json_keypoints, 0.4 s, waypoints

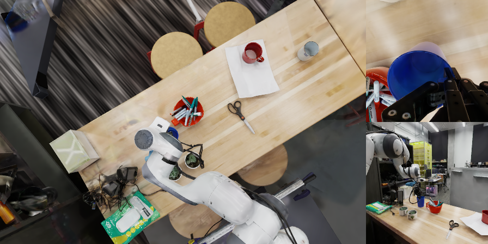R 632 136 114, -3 -13 -99, 32 94 -13, 4. Camera 544 82 1439, 7 -5 -100, -55 -83 0
{"arm": {"points": [635.6, 151.5, 233.3, 627.8, 125.0, 115.9, 635.6, 147.5, 112.7]}}

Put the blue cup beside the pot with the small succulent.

{"arm": {"points": [515.2, 25.7, 275.1, 503.8, 6.1, 156.8, 513.6, 23.7, 154.7]}}
